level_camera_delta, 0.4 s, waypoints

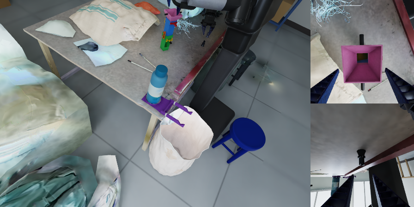R 573 783 1316, -7 72 -70, 99 -2 -12, 43. L 214 550 1155, 21 97 13, 49 1 -87, 101. Camera 868, 14 81 57, 99 -17 0

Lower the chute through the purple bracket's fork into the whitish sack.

R500500500500500500499 L506527503499500500501
